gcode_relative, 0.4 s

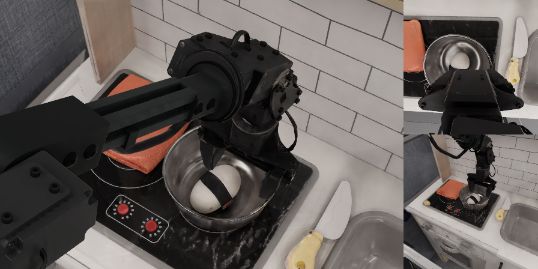R 336 -22 78, 0 6 -100, 5 -100 -6, 55. Camera 43 -174 616, 47 32 -82, 56 -83 0

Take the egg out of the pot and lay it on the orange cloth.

G91 G1 X4.0 Y11.4 Z-7.6 A-1.6 B-0.1 C-2.3 S56.0
